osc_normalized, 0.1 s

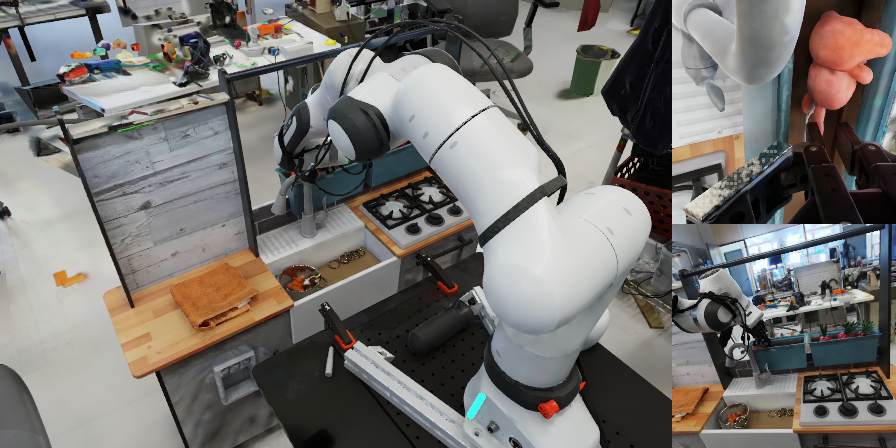R 818 -90 283, 45 -14 -88, 89 8 45, 18. Camera -240 464 1072, 66 -39 -64, -51 -86 0

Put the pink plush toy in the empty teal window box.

[0.000, 0.000, 0.000, 0.000, 0.000, 0.000, 0.61]
